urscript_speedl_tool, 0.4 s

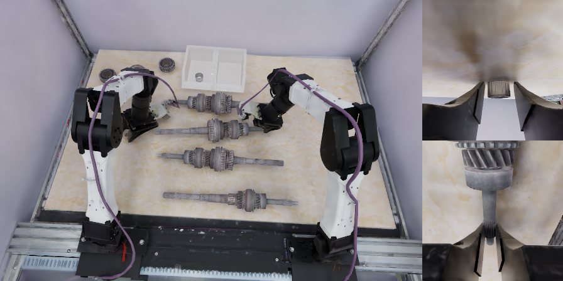R 195 812 473, -38 92 -1, -9 -2 100, 17. L -296 829 460, -26 94 -20, 54 -3 -84, 48. Camera 840, 0 89 46, 100 0 0

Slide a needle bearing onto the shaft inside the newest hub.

speedl(in_tool([0.000, 0.000, 0.000, 0.00, 0.00, 0.00]), a=5) # right
rq_move(255) # right
speedl(in_tool([0.001, 0.002, 0.000, -0.02, 0.01, 0.00]), a=5) # left
rq_move(121) # left
